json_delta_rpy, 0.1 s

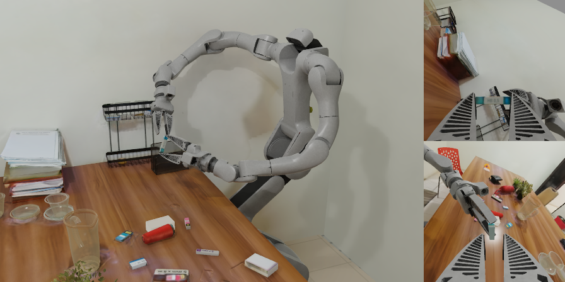R 570 -129 296, 22 77 -60, 93 3 38, 38. L 575 -69 258, 59 -79 15, -37 -10 93, 70. Camera 1005 1686 932, -32 -88 -34, -94 34 0

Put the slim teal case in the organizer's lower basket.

{"left": {"grip": 0.55}}
